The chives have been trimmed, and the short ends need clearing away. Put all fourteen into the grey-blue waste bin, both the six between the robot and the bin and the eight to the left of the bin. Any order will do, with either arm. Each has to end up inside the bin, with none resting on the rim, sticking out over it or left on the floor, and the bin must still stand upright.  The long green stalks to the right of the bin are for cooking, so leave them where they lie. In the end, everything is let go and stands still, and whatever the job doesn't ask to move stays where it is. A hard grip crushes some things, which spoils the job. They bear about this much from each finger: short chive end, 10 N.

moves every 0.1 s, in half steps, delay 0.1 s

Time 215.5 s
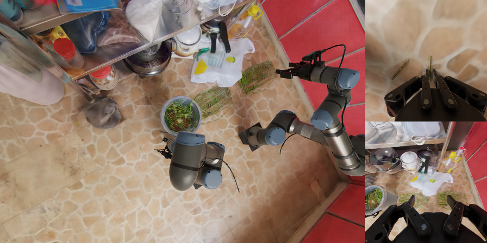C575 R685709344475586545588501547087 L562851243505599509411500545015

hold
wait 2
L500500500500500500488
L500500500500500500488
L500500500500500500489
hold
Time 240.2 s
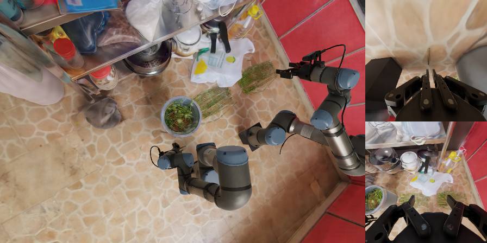C575 R685709344475586545588501547087 L580835231552583519465500594012

L497552499
L499522498
L502510499
hold
hold
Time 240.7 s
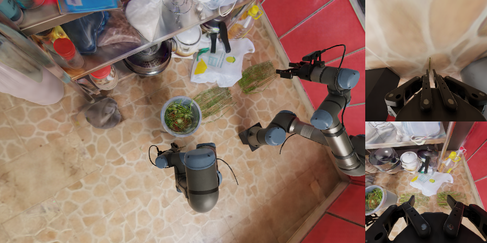C575 R685709344475586545588501547087 L580844231553583519467500594012

hold
L512512504
L524524508
L527528509
L517524506
L506516504
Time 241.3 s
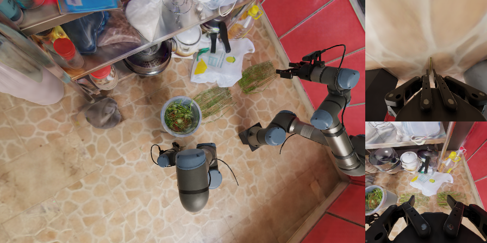C575 R685709344475586545588501547087 L584849232553583519467500594012

L503510501
L500504500
L500504500
hold
hold
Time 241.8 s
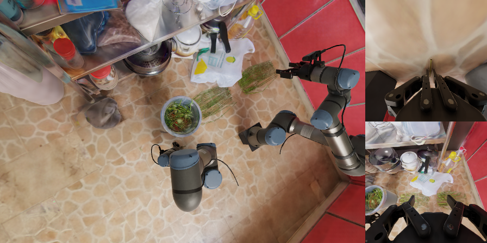C575 R685709344475586545588501547087 L584850232553583519467500594012

hold
hold
L500500500500500500490
L500500500500500500490
L500500500500500500491
hold
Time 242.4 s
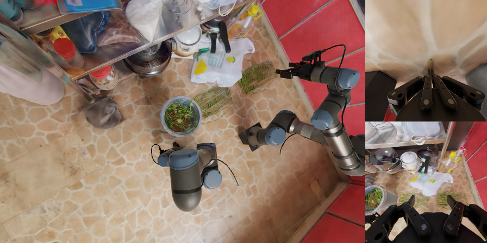C575 R685709344475586545588501547087 L584850232553583519467500594003

L500498500
hold
L500494500
L500494500
L500492500
L500494500
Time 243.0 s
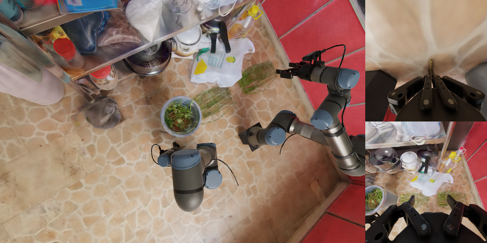C575 R685709344475586545588501547087 L584849232553583519467500594003

L500496500
hold
hold
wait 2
L500490500
L500482500
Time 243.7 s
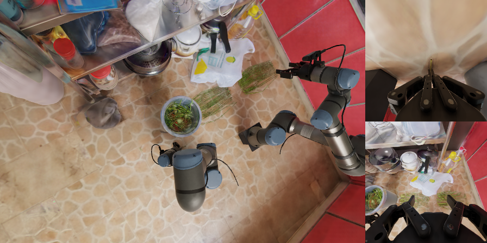C575 R685709344475586545588501547087 L584849232553583519467500594003

L496464508
L495452515
L492450518
L493458515
L495478508
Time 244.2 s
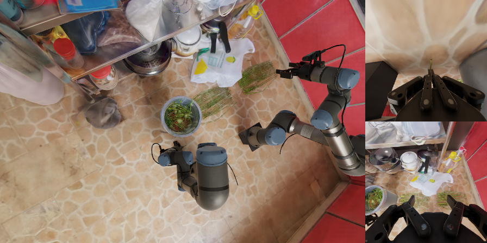C575 R685709344475586545588501547087 L583839235553582519467500594003

L495492504
hold
hold
hold
hold
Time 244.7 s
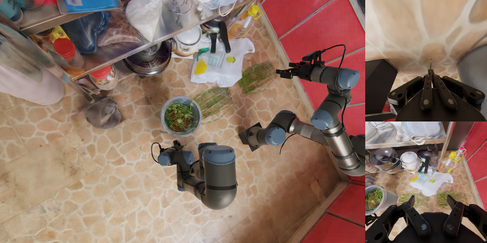C575 R685709344475586545588501547087 L583838235553583519467500594003

L499482498
L498464494
L496428489
L495408487
L493396488
L495400487
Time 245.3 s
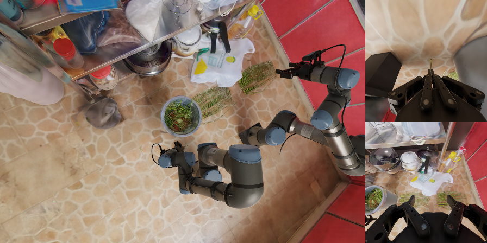C575 R685709344475586545588501547087 L583825234553582519467500594003

L495402491
L496404495
L495402504
L497402510
L496398523
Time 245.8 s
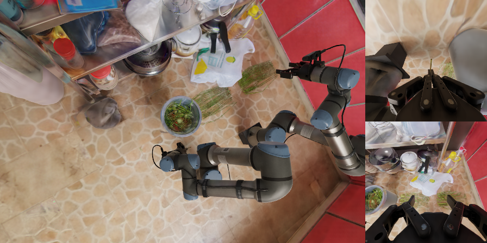C575 R685709344475586545588501547087 L582803233553582519467500594003

L497396533
L495392557
L493388575
L490408600
L488428611
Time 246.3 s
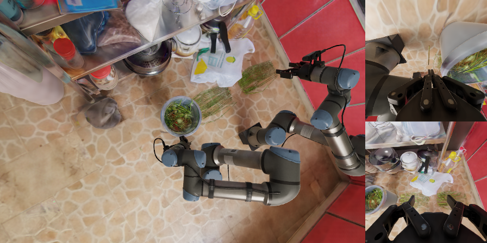C575 R685709344475586545588501547087 L580779244553583519467500594003

L483478615
L474508610
L470552581
L466568559
L474564527
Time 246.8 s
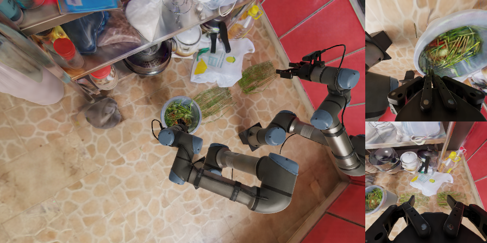C575 R685709344475586545588501547087 L574780268553583519467499594003

L483546513
L494522500
L497510499
hold
hold
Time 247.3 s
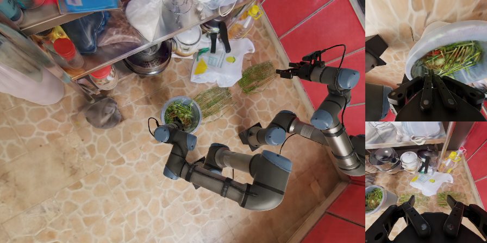C575 R685709344475586545588501547087 L572786270553583519467500594003

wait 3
L500500500500500500521
L500500500500500500521
L498482490500500500520
L498464482500500500507
L492440443501498497500
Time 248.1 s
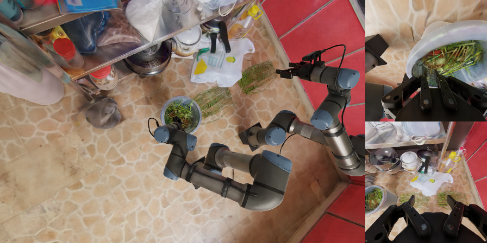C575 R685709344475586545588501547087 L572784269553582519467500594024

L491430412504498494500
L489458383507498491500
L492492379507500489500
L494554396508498486500
L496588414508498486500
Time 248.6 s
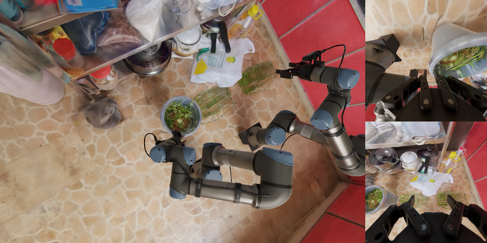C575 R685709344475586545588501547087 L570776247558578523466498594024

L500632447508500486500
L502648465506502487500
L505660492503502486500
L505660502501502487500
L508660516501502487500
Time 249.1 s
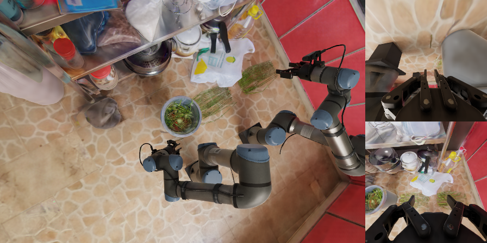C575 R685709344475586545588501547087 L570806238565571526466497594024

L513658523500504489500
L515642529501502491500
L515628529500502494500
L511590524
L506562517
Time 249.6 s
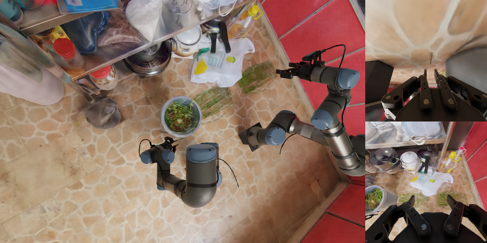C575 R685709344475586545588501547087 L573841243571566525467499595024

L503526508
L501512504
hold
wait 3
L524512508500500500494
L547522517500500500494
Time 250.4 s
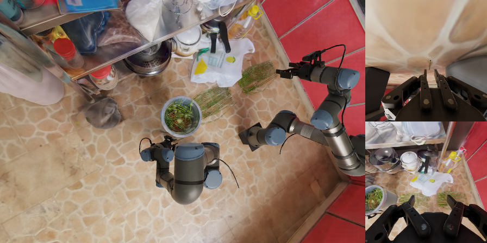C575 R685709344475586545588501547087 L573844244571566525467499595024

L549528516500500500494
L528524511
L510516503
L505510502
L502506499
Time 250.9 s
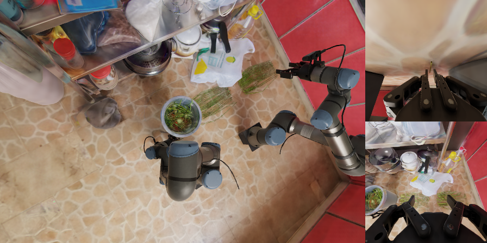C575 R685709344475586545588501547087 L580849247571566525467499595018

L500504500
hold
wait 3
L500502500500500500491
L500502500500500500491
L500502500500500500492
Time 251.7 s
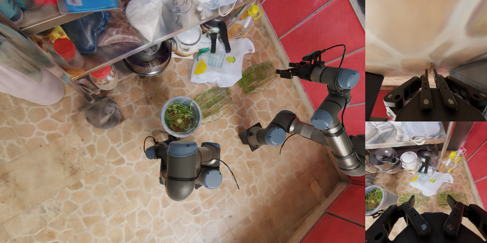C575 R685709344475586545588501547087 L580850247571566525467499595009

hold
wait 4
L500500500500500500493
L500500500500500500493
L500500500500500500494
hold
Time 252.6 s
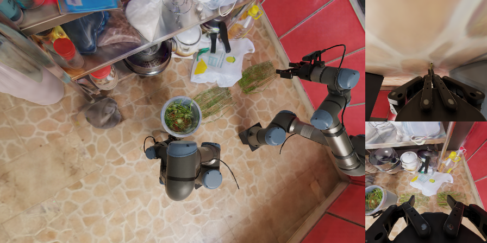C575 R685709344475586545588501547087 L580850247571566525467499595002

L500498500
hold
L500494500
L500492500
L500492500
L500494500
L500496500
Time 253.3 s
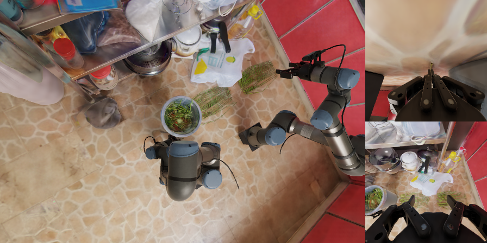C575 R685709344475586545588501547087 L580849247571566525467499595003

hold
hold
hold
L502494499
L502488499
L491476493
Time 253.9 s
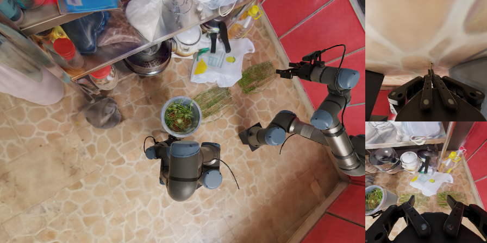C575 R685709344475586545588501547087 L580847247571566525467499595003

L482468485
L468460478
L464460473
L465466474
L473472478
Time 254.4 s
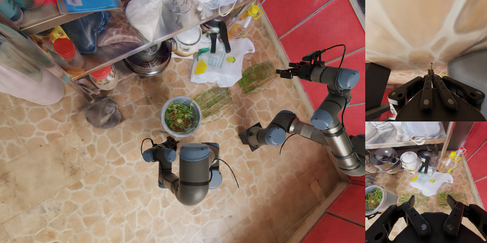C575 R685709344475586545588501547087 L574839242571566525467499594003

L486472486
L492470490
L501448491
L502428489
L503400484
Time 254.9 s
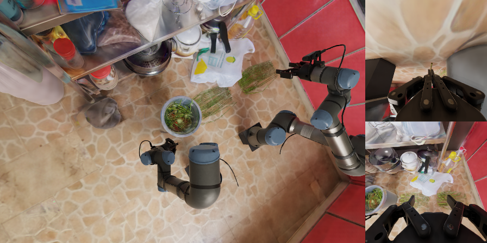C575 R685709344475586545588501547087 L573830240571566525467499594003

L503392480
L502386482
L503388484
L504394494
L504398499
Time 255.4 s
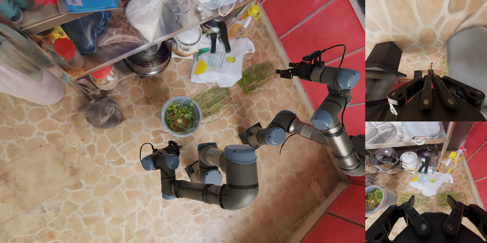C575 R685709344475586545588501547087 L574805236571566525467499594003

L505406507
L503408514
L505412524
L505414530
L504422541
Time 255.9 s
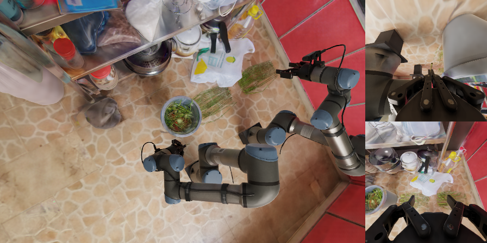C575 R685709344475586545588501547087 L575786239571566525467499594003

L503428550
L503442567
L503454578
L503484589
L502504593
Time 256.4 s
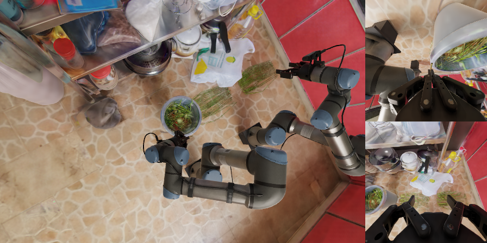C575 R685709344475586545588501547087 L576773253571566525467499594003

L506532587
L510546579
L512556555
L513556542
L511542519
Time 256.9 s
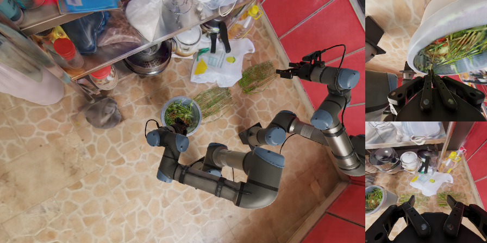C575 R685709344475586545588501547087 L578780270571566525467499595003

L510530511
L505514502
L503506501
hold
hold
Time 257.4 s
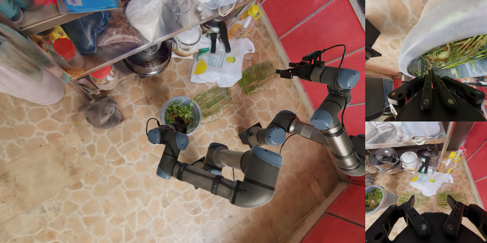C575 R685709344475586545588501547087 L579785272571566525467499595003

L500500500500500500540
L500500500500500500540
L491486499500500500540
L483470495500500500532
L460438489491500527518
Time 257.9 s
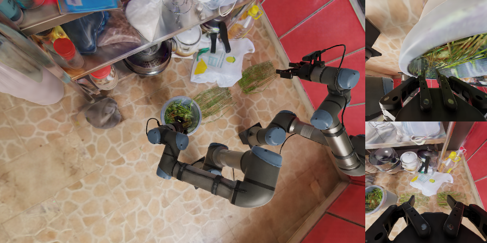C575 R685709344475586545588501547087 L578783272571566525467500594043

L448416485480498554506
L434394482473498576500
L431388481473500576500
L436398483477500566500
L448412485481500554500
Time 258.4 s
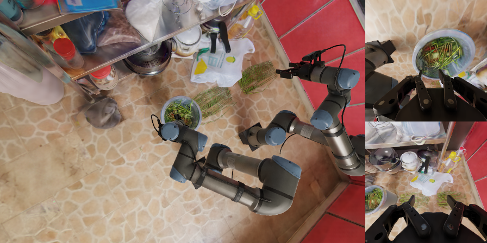C575 R685709344475586545588501547087 L566764268535593512467500594049

L465440492490500531500
L475456494495500517500
L487480499
L495490498
hold
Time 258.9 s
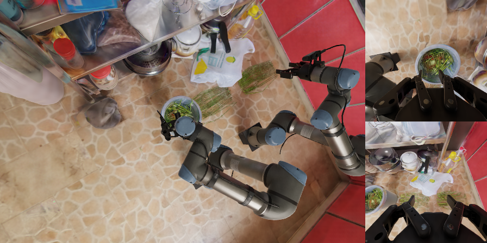C575 R685709344475586545588501547087 L560753266516598506467500594049

hold
hold
hold
hold
hold
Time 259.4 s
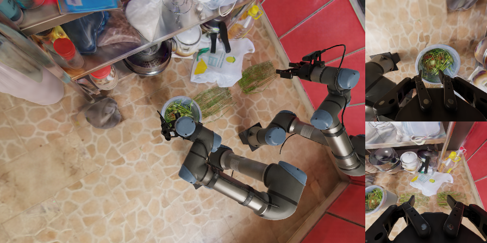C575 R685709344475586545588501547087 L560753266516598506467500594049

hold
hold
hold
hold
hold
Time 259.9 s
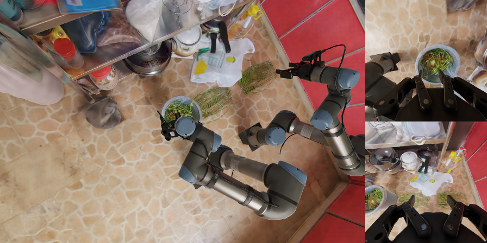C575 R685709344475586545588501547087 L559753266516598506467500594049

hold
hold
hold
hold
hold
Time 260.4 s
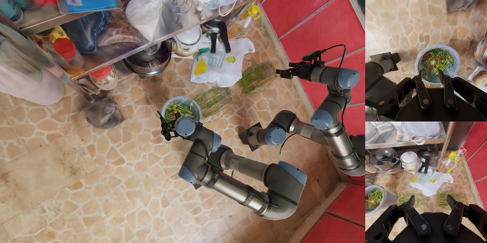C575 R685709344475586545588501547087 L559753266516598506467500594049

done
